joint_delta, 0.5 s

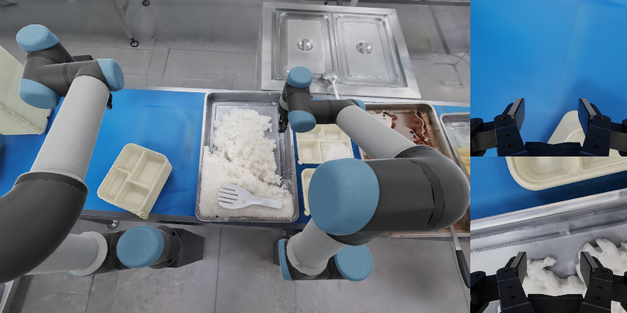R joints -176 -75 113 -128 -90 103, 507 -138 93, 0 0 -100, -99 15 0, 53. L joints -168 -88 104 -106 -90 1, 453 540 242, 0 0 -100, 18 -98 0, 53. Camera 6 37 944, 37 1 -93, 6 -100 1

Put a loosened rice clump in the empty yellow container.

R531545462493500544499 L500500500500500500499
